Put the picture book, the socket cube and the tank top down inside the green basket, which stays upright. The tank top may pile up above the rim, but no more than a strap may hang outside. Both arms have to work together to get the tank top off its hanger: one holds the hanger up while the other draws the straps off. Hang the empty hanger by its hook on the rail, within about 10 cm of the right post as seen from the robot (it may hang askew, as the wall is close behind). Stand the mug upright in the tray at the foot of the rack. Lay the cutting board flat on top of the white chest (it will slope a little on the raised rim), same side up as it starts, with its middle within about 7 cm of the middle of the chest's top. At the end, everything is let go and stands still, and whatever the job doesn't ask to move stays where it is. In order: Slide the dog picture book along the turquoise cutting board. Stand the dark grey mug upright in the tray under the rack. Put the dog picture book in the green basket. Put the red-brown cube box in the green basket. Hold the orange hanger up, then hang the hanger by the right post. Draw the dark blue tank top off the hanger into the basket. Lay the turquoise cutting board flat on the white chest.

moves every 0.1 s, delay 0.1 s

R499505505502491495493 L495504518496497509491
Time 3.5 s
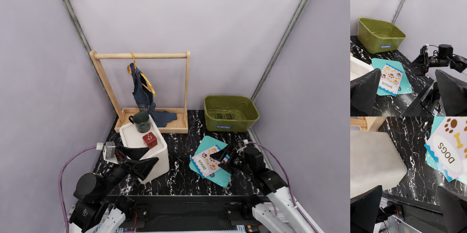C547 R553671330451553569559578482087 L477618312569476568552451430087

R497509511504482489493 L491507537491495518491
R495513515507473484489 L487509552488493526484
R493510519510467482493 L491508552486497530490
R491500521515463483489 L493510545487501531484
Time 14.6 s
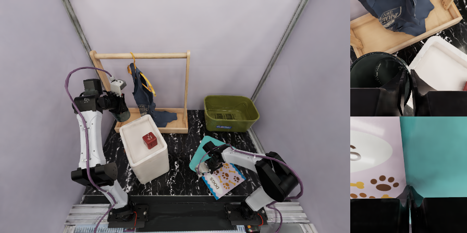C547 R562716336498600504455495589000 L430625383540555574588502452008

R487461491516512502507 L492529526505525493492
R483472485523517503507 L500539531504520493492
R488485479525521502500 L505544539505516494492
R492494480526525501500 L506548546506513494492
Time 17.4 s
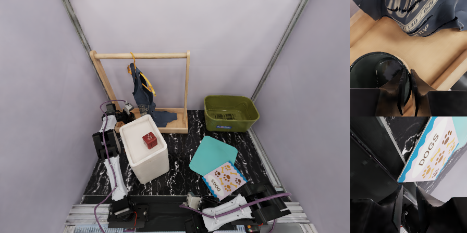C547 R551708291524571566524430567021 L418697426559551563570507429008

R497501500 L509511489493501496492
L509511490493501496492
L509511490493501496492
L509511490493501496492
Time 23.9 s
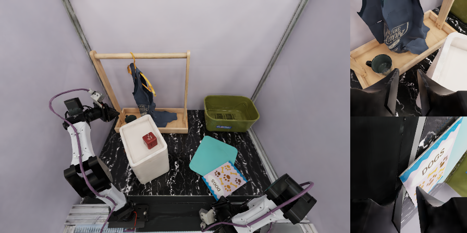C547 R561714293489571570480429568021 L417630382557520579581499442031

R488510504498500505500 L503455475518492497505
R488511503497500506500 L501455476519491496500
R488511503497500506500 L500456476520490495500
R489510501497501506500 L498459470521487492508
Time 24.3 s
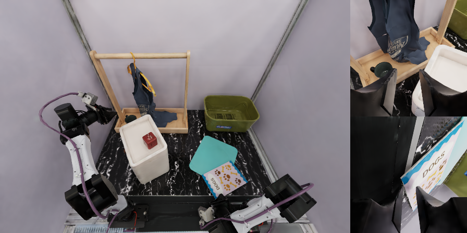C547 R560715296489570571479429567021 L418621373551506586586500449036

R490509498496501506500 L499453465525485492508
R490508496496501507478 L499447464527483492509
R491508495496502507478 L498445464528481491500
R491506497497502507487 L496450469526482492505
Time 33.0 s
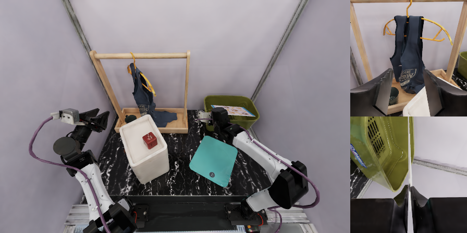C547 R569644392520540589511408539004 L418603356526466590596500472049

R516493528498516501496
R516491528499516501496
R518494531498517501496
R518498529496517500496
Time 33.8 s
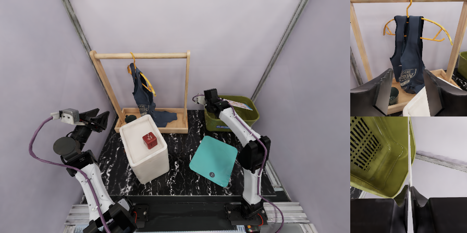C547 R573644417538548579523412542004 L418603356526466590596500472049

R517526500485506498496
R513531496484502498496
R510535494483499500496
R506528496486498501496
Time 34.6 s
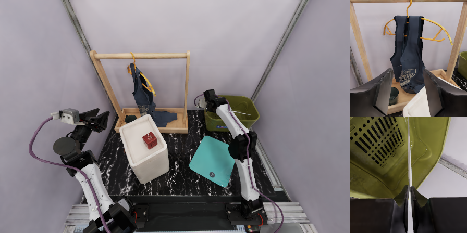C547 R579666420538569562522428566004 L418603356526466590596500472049

R506528501490496501496
R505523502491497501496
R505522502492498501496
R505521502492498501496
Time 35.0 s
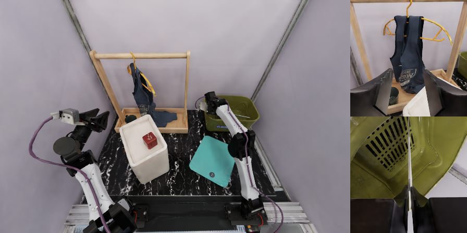C547 R580675422535574557522434572004 L418603356526466590596500472049

R505516501494499501496
R504508500496499500496
R504502500497499500496
R503502499
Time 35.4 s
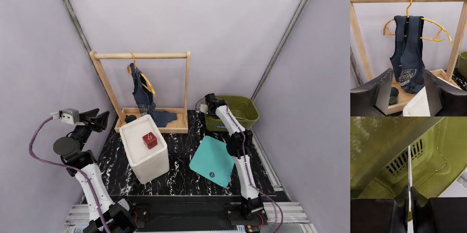C547 R581680422533578554522439576004 L418603356526466590596500472049

R503503499
R503506497
R503508497
R503505497
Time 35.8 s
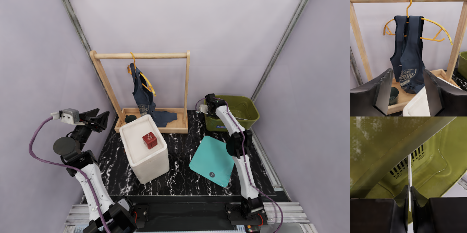C547 R580682423532578554522439576004 L418603356526466590596500472049

R504504496
R504504494497500498496
R504504493497500498496
R504504493497500498496
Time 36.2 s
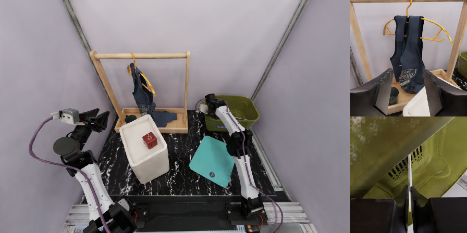C547 R580682424531577555522437575004 L418603356526466590596500472049

R504504492496500498496
R504504492496500498496
R504504492496500498496
R504504492496500498496
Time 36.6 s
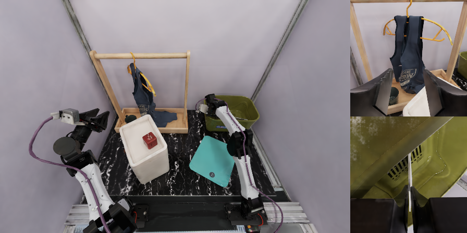C547 R580682424531577556522437574004 L418603356526466590596500472049

R503504493496500498496
R502504495496500498496
R502503495496501498496
R502503497497501498496
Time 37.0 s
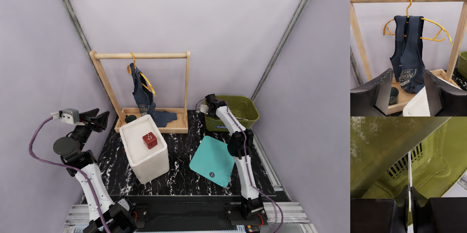C547 R581682423532577555522438575004 L418603356526466590596500472049

R501502498
R500503502
R500503504
R500503504
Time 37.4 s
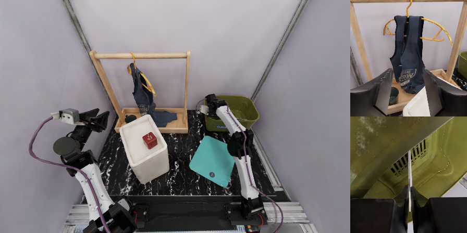C547 R581682421532579552521440578004 L418603356526466590596500472049

R500503504
R500503504
R499503503
R499503503
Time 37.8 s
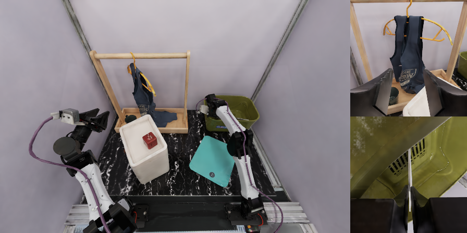C547 R582681422533578552521440577004 L418603356526466590596500472049

R499503502
R499503502
R497501501501500501514
R495498500502500501507
R493495499502499501516
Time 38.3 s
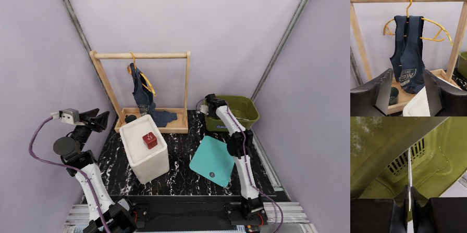C547 R582680423534577554521438575013 L418603356526466590596500472049

R491496495500499502508
R488479490503499500517
R485465484505498499512
R480450476507498498517
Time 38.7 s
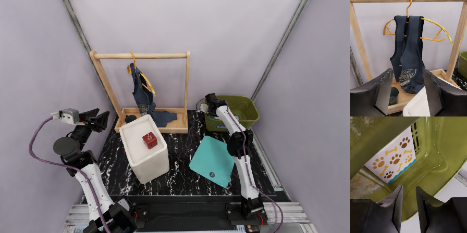C547 R582678423537574555521435573028 L418603356526466590596500472049

R475438472509497499511
R464433464511498507511
R456433455512500515505
R449438445510502523507
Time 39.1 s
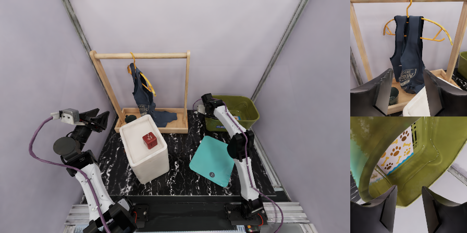C547 R574669414537573557517434573041 L418603356526466590596500472049

R444444439509503528500
R440452436507502531506
R439460434505502533500
R439462433503502534506
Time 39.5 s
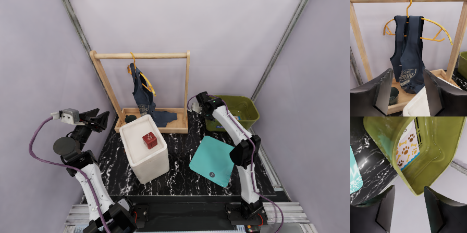C547 R559657398525576560530435570048 L418603356526466590596500472049

R438463433503503535500
R439463433502503536507
R439462432502503536500
R439460431502503537506
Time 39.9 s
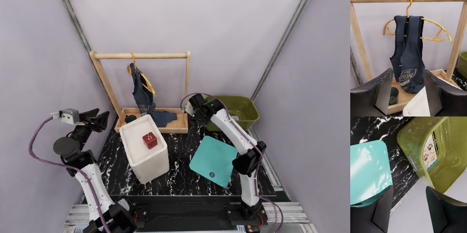C547 R541651381507579561545443569055 L418603356526466590596500472049

R440459431502503537500
R440460431501503537506
R441460433501503536500
R438463437500503536506
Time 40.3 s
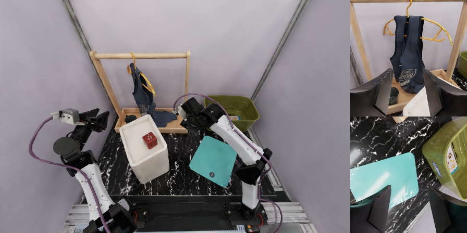C547 R524644363489578562559455567061 L418603356526466590596500472049

R436464441500503536500
R432465449500503537506
R429466455501503538500
R425469465502503538506
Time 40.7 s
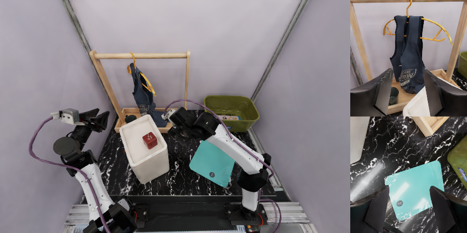C547 R506641347473575560567470568067 L418603356526466590596500472049

R421474472502503536500
R424478479501504533505
R428479483501504531500
R441476487501503528500
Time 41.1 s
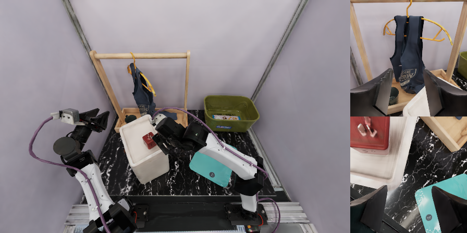C547 R485643339460569560573484567072 L418603356526466590596500472049

R452470488502503527500
R468465492502502523500
R479464494502501520500
R486465495502500517500
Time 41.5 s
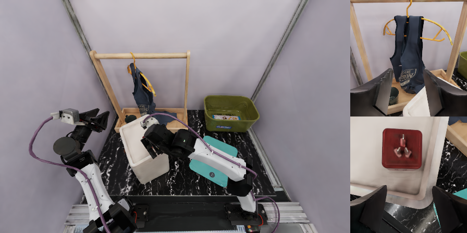C547 R476644337454564562576492565072 L418603356526466590596500472049

R490468495502500515500
R491469494502499514500
R492470494502499513500
R494472493501499512500
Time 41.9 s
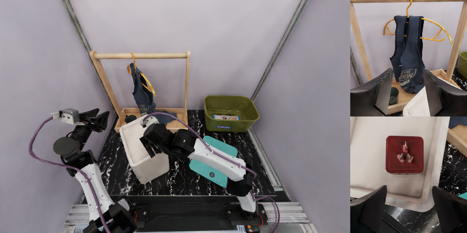C547 R474642338452561563577495564072 L418603356526466590596500472049

R497475493501499509500
R500478494501499507500
R501484496501499505500
R501493498
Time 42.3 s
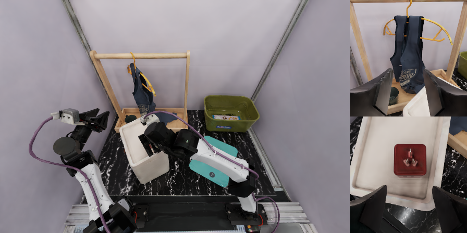C547 R473636336447556564577500564072 L418603356526466590596500472049

hold
R499509499498499498500
R498513500498499496500
R499513500498499496500
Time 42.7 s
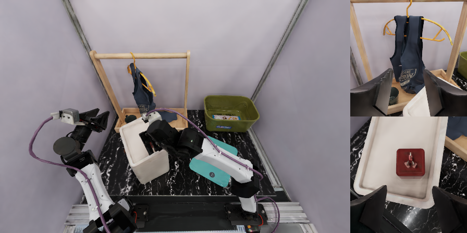C547 R473633336445554564577503564072 L418603356526466590596500472049

R499512500499499496500
R500512501499500496500
R500511501499500496500
R500510501499500496500
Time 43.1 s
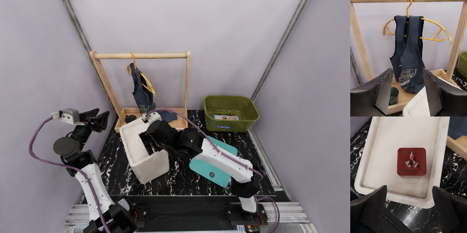C547 R473633336445555563576502565072 L418603356526466590596500472049

R500509501499500497500
R500504501
hold
R501496501
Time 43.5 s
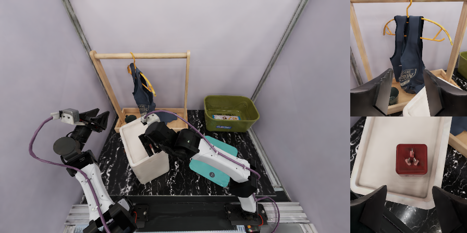C547 R473637336447558562576501565072 L418603356526466590596500472049

R501495501
R500495501
R493504511
R485512521500502502500
R480517526500502502500
R478519529501502503500
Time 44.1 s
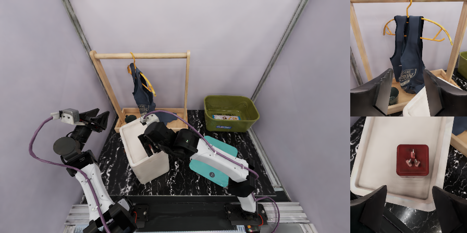C547 R470640338448558562577501564072 L418603356526466590596500472049

R481514526501501503500
R484506521502500504500
R487499515502500504500
R491496510502500504500
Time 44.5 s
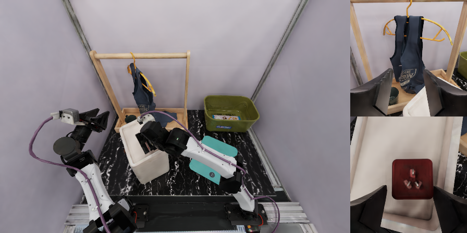C547 R466646344449559562578501563072 L418603356526466590596500472049

R495493507502500504462
R498493506502500503462
R498493505502500503472
R498493505502500502478
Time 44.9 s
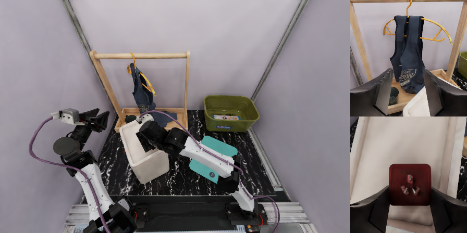C547 R465646344448559562577502563057 L418603356526466590596500472049

R499493505502500502478
R498493505502500503478
R499481503506500506490
R500469501510500509490
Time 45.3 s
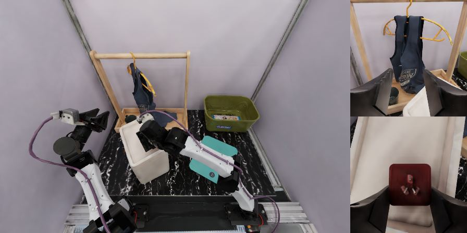C547 R465646346447558562577502563057 L418603356526466590596500472049

R505456495512500510490
R510442490513501511490
R515428485514502513490
R519424477514502513490
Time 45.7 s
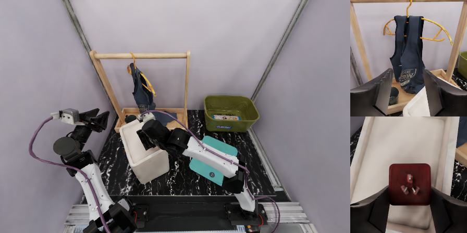C547 R466639346444549566577501564057 L418603356526466590596500472049

R517441479510502509490
R513460486507502506490
R508479494504502503490
R506488498503502502490
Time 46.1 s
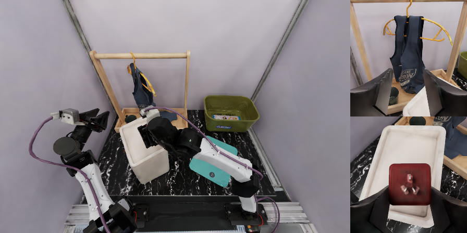C547 R469626341440541569576502565057 L418603356526466590596500472049

R505489497502502502490
R505489497502502502490
R504489497502502502490
R503489496
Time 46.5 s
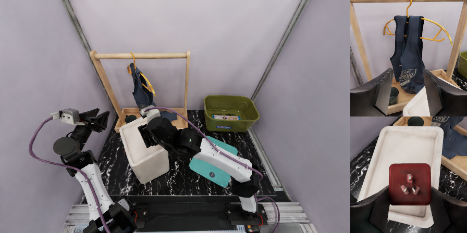C547 R469626342442540570577501563057 L418603356526466590596500472049

R503490495
R503491497
R502493498
R500497500
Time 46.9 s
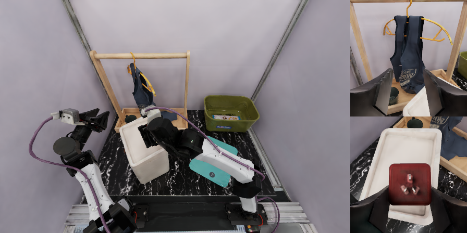C547 R470623340441538571578502563057 L418603356526466590596500472049

R498503501
R497505501
R497504501
R497504501
R497504501
R497504501
R497504501
R497504501
R498504501
R498504500
R498503500
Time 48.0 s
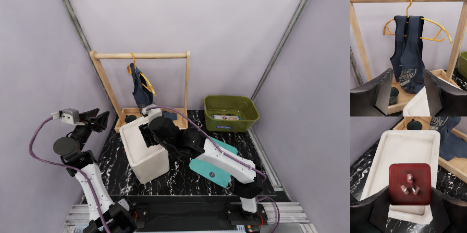C547 R470623340441538571578502563057 L418603356526466590596500472049

R499502500
R499502500
hold
hold
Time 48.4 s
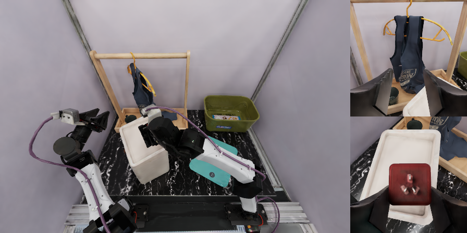C547 R470623341441538571578502563057 L418603356526466590596500472049

hold
R511500509500502500490 L507493504500496500500
R523499519500505500490 L514487509500493500500
R534500527500507500490 L519480512500490500500
R536495525500507500490 L512478509501488500500
R540485525501507502490 L505480510500485500500
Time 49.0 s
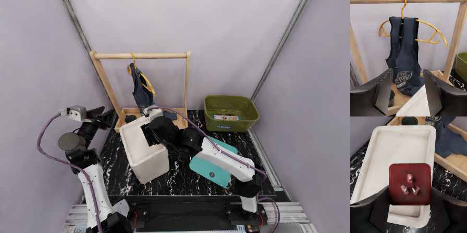C547 R475628347447542574581500559057 L426599359526466590596501473049

R540480522502507504490 L503486513499483499500
R543484524501507503490 L507486516498484499500
R537489519500506502490 L504487512499485500500
R537491522501506501490 L501487511499484500500
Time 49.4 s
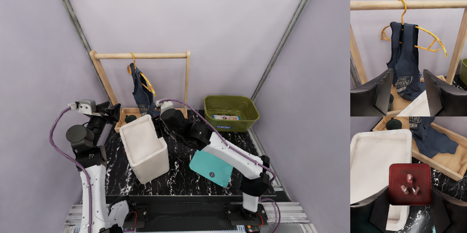C547 R485624355452540578586502552057 L432595362518466592598499481049

R537496521500506501490 L501489512499483500500
R541498523500506500490 L507489514499484500500
R535495519501505501490 L503489511500485500500
R536494520502506501490 L501490511500484500500
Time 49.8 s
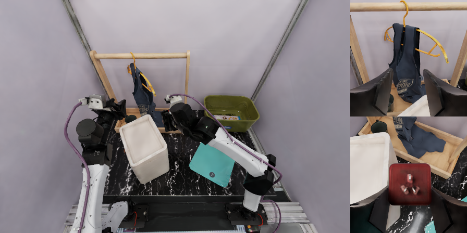C547 R495626364459541581590502544057 L437594366509468594599499490049

R535495519502505501490 L503490512501483500500
R539498522501506500490 L510488513502483500500
R533498518501505500490 L507488510502485501500
R535499520501505500490 L504485510503483501500
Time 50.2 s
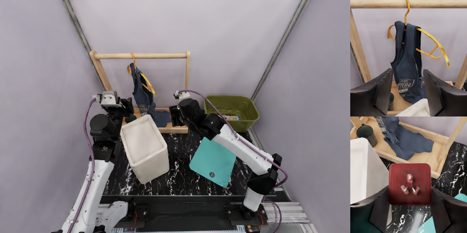C547 R504627372465541584593502537057 L443597371500472596600499500049

R535501519502505500490 L505480509505482500500
R538503521502505501490 L511476510506482499500
R533500517502504501490 L509478507506485499500
R533499519502505501490 L508479508506483499500
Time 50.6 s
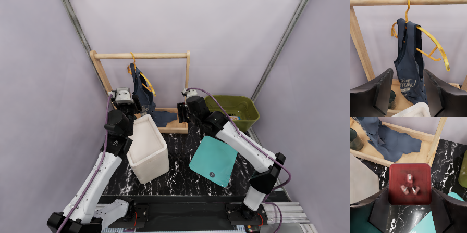C547 R514631379472542586595502530057 L449597375489473596599501512049

R532499519503505501490 L511477509506481498500
R536503521502505501490 L520475512507481498500
R532503517502504500490 L516478510506484498500
R534501518502505500490 L512485509505482498500
